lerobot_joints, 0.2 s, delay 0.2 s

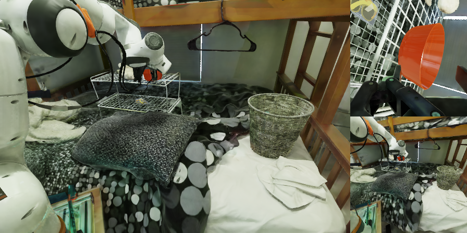R joints 30 17 19 -101 68 158 2, 516 603 429, 18 83 -53, 13 51 85, 78. Camera 241 -357 669, 33 81 -48, 91 -41 -6
{"j1.pos": 30.0, "j2.pos": 17.2, "j3.pos": 19.1, "j4.pos": -100.9, "j5.pos": 67.5, "j6.pos": 157.6, "j7.pos": 2.3, "grip.pos": 88}

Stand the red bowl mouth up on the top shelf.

{"j1.pos": 28.7, "j2.pos": 13.8, "j3.pos": 19.4, "j4.pos": -104.0, "j5.pos": 69.3, "j6.pos": 156.4, "j7.pos": 0.6, "grip.pos": 88}
